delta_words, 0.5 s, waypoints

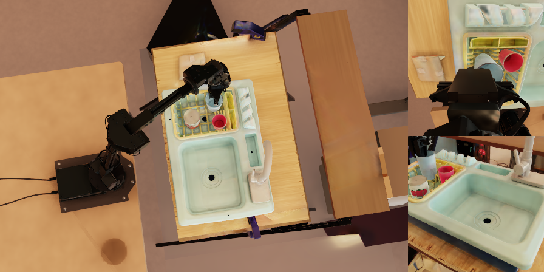R 19 1253 376, -2 100 -9, 14 -8 -99, 6. Camera 1381, -1 98 20, 100 1 0

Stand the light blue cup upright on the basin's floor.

R right 3 up 45 away 1 tipaway 1 tipright 1 close 6
